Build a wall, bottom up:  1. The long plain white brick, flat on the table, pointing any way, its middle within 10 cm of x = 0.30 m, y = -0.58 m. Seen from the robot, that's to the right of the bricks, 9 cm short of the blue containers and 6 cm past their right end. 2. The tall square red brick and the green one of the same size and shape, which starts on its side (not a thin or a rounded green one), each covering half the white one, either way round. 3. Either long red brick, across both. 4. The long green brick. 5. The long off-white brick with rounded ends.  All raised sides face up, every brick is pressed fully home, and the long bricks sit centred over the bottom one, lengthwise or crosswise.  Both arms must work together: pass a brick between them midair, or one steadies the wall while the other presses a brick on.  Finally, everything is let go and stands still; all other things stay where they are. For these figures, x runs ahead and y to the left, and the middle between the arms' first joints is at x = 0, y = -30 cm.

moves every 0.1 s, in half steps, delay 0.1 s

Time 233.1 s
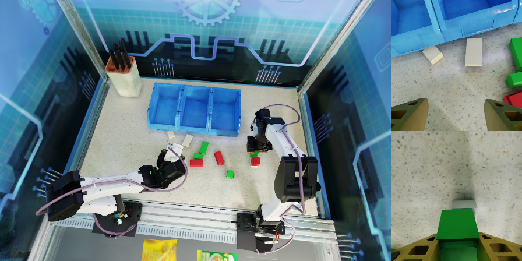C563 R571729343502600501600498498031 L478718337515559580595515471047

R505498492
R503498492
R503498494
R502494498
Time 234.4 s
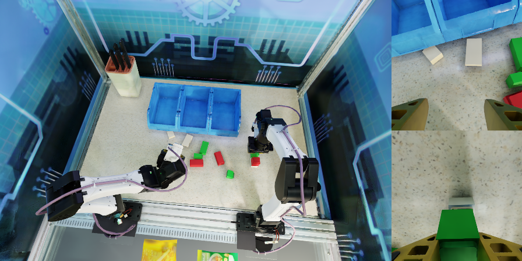C563 R571729342502600501600498497031 L478718337515559580595515471047

R508506497
R508508497
R506508496
R502506498
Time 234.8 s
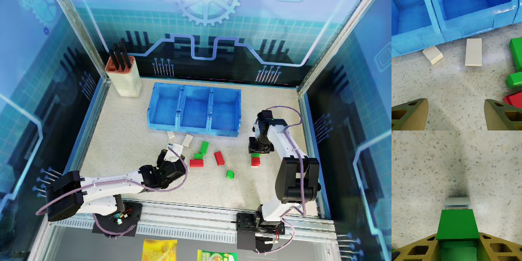C563 R573730342502600500600498496031 L478718337515559580595515471047

hold
hold
hold
hold
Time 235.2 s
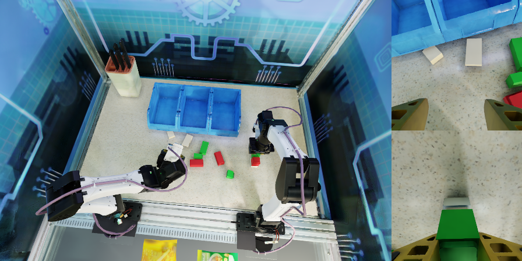C563 R573730342502600501600498497031 L478718337515559580595515471047

hold
R500504500498500500500
R500508498496500500500
R500512498
R500516496494500499500
R500520498492500499500
R500522498492500499500
R500528496494500500500
R499536492
R499540486490500501500
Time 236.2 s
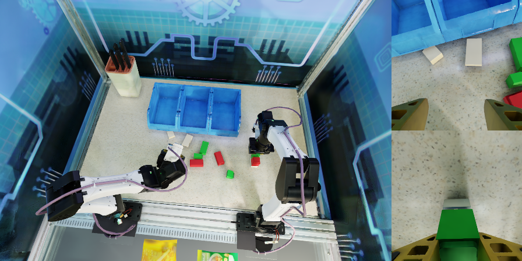C563 R573732341502600501600498497031 L478718337515559580595515471047

R499538484488500499500
R499534484488500499500
R499530484488500499500
R500512496494500500500
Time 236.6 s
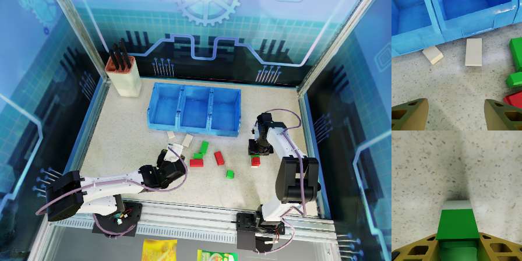C563 R573733341502600501600498497031 L478718337515559580595515471047

R499494506500500500500
R499496506
R500496506
R500496506
R500496506
R500496506
R500496506
R500496506
R500496504
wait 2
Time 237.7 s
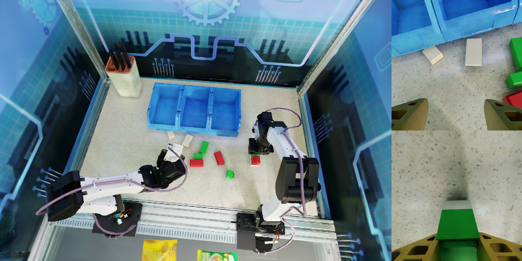C563 R573732342502600503600498497031 L478718337515559580595515471047

R500504494
R500504494
R500504494
R500504496
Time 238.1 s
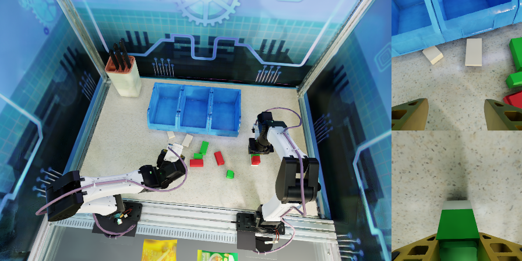C563 R573732342502600502600498497031 L478718337515559580595515471047

R500504496
R500514494494500500500
R499524490492500501500
R499530486492500501500
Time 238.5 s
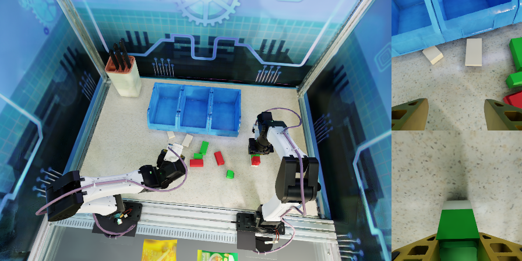C563 R573733341502600500600498497031 L478718337515559580595515471047

R499532482490500501500
R499532482490500501500
R499532482490500499500
R499532482490500499500
R498532480490500499500
R499512492496500500500
R500494502502500500500
R500494502
R500496502
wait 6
R498498500502500500521
R500498500502500500521
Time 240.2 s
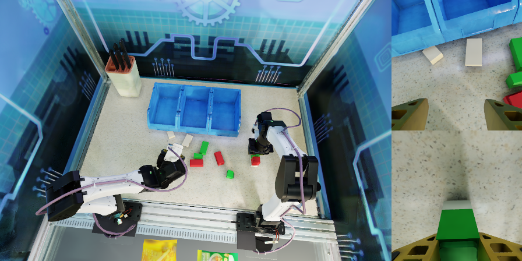C563 R573733342502600500600498497038 L478718337515559580595515471047

R500498500500500500513
hold
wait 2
R500464498
R500432494498498500500
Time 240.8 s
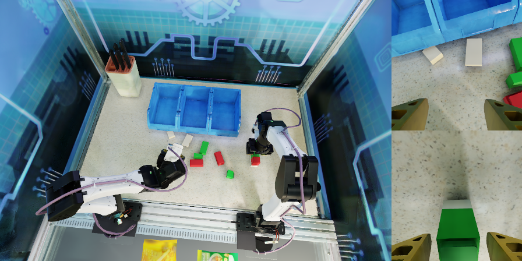C563 R573732342502600500600498497051 L478718337515559580595515471047

R478420482504464504500
R459422461507432507500
R443446441509410507500
R428472436509398509500
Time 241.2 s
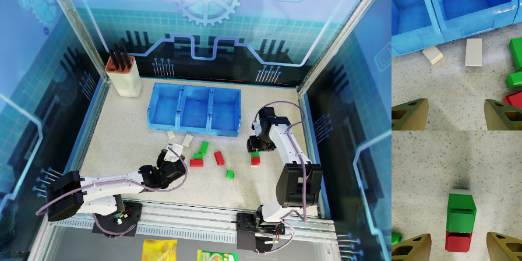C563 R569719340501600506598498519051 L478718337515559580595515471047

R428502432507396509500
R428520432505396510500
R429530440509396509500
R427534448515396511500
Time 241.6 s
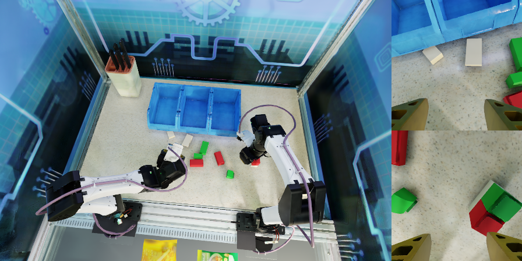C563 R559719329494600505576501565051 L478718337515559580595515471047

R428538454517398513500
R426542458519402514500
R439538465515422513500
R452534472511442511500
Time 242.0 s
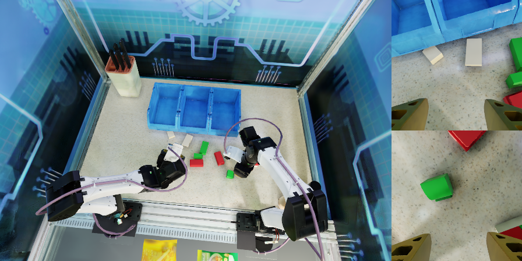C563 R549725320487599504536501593051 L478718337515559580595515471047

R469520489509466509500
R478514498509480507500
R484508503509490507500
R486508501507494507500
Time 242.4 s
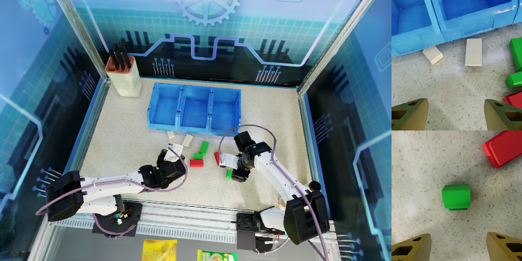C563 R546727318485599504523500597051 L478718337515559580595515471047

R488508501504496506500
R490508501504496506500
R490506501502498506500
R494502500
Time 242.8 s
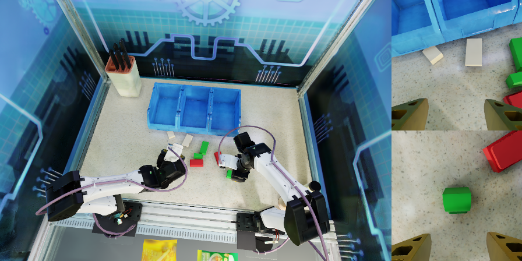C563 R546728318484599504522499598051 L478718337515559580595515471047

R496500502
hold
hold
hold
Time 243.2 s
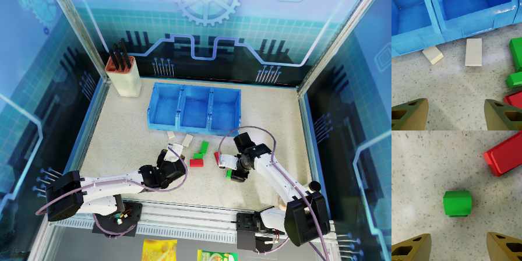C563 R545728318482598505522499598051 L478718337515559580595515471047

hold
R500500500
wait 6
R487524511504500502500
R472548520508500501500
R473568514
R481576508500502500500
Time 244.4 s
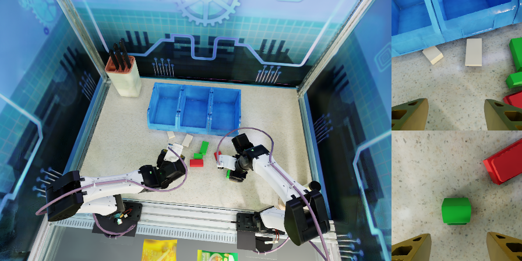C563 R542733319481598506519498598051 L478718337515559580595515471047

R492562505500506498500
R496548502498504496500
R498530502
R502520502
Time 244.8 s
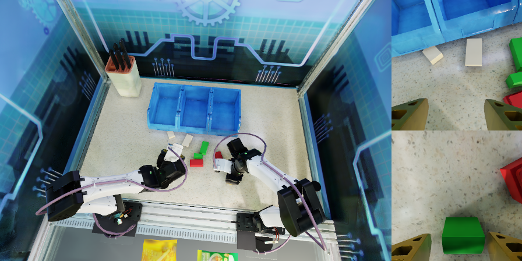C563 R541740318481598505519499598051 L478718337515559580595515471047

R504514500500504496500
R506512498498504496500
R508512495498504496500
R508512495496504496500
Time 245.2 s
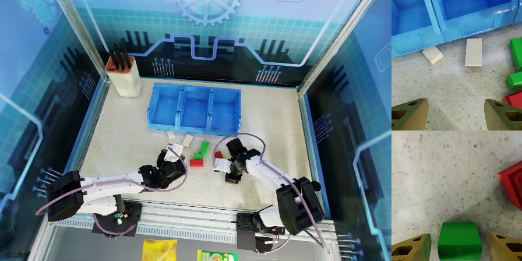C563 R540740319481598506519498598051 L478718337515559580595515471047

R508512495498504496500
R506508498
R504504500
hold
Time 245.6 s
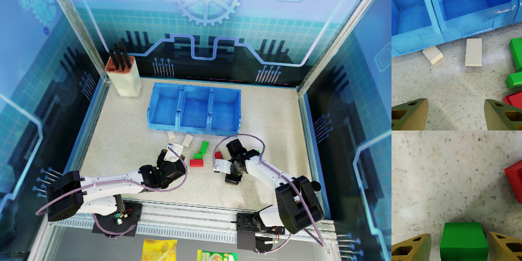C563 R541742318482598505520499598051 L478718337515559580595515471047

hold
hold
hold
R500500500498500500460
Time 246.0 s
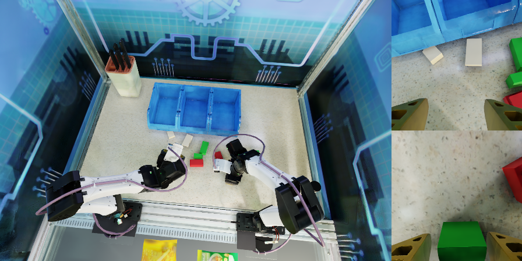C563 R541742318483598505521498598051 L478718337515559580595515471047

R500500500498500500460
R500498500500500500467
R500498500500500500470
R500498500500500500469
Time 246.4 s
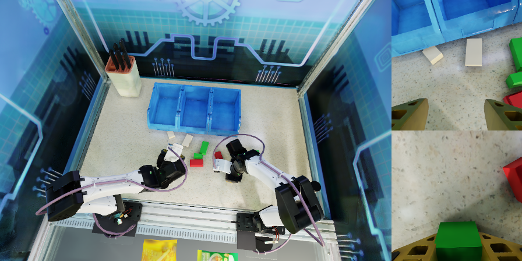C563 R541742318483598505521499598031 L478718337515559580595515471047

R500498500500500500469
R498498502
hold
R490486501500490500490
R484472499500480500490
R468474497500460500490
R459480491498442500490
R467496487498450500490
